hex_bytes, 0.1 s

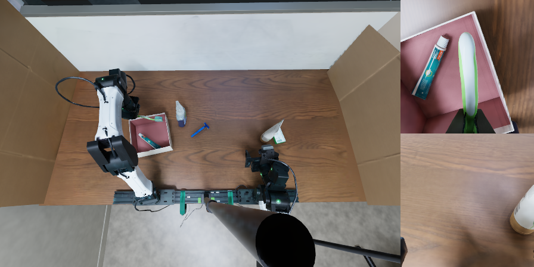R 269 782 178, -10 50 86, 99 -3 13, 92. L -304 725 337, -3 100 0, 14 1 99, 8. Camera 907, 0 95 32, 100 0 0

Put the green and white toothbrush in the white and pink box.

8008008008008008000257B27B78627F58228A1FFF
